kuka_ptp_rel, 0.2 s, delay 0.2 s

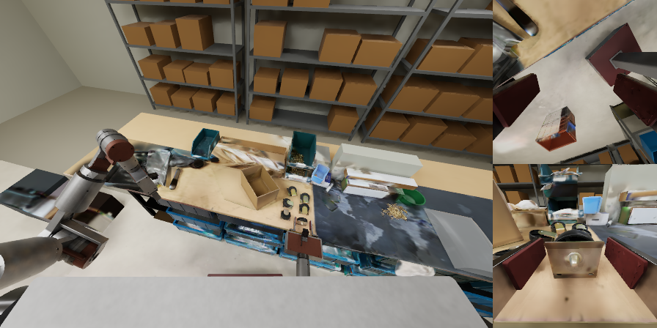R joints 93 -80 -141 -77 -85 62 109, 395 -281 38, 97 -24 -9, -24 -97 -1, 67. L joints -116 -71 119 -111 -36 121 2, 465 409 199, -1 -4 -100, -69 -72 4, 84. Torso joints 364. Base. Camera 63 0 830, 67 -1 -74, 0 -100 1

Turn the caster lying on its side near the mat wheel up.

R: PTP_REL {A1 -2.38, A2 0.42, A3 5.45, A4 -7.15, A5 9.22, A6 -5.32, A7 -11.65}
R: GRIP(67.1)
